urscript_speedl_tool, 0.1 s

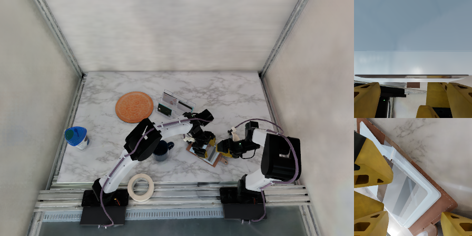R 239 942 371, -66 75 6, 74 67 -6, 49. L 184 942 378, 52 79 -33, 54 0 84, 64. Camera 970, 2 86 51, 100 -2 0

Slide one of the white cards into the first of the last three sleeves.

speedl(in_tool([0.000, 0.004, -0.004, 0.00, 0.00, 0.00]), a=5) # right
rq_move(117) # right
speedl(in_tool([0.005, 0.002, -0.003, -0.02, -0.02, -0.01]), a=5) # left
rq_move(84) # left
